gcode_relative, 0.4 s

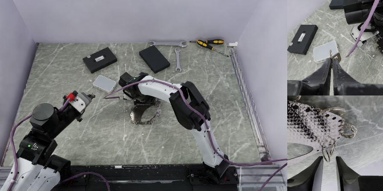R 349 -82 30, 32 -30 -90, 92 -11 37, 18. L 228 184 259, 81 -58 -12, -58 -74 -35, 3. Camera -177 10 952, 51 -3 -86, -1 -100 3

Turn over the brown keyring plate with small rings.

T1 G91 G1 X-0.7 Y0.0 Z-1.1 A-0.4 B1.8 C2.1 S18.0
T2 G91 G1 X0.0 Y0.0 Z0.0 A0.0 B0.0 C0.0 S0.0
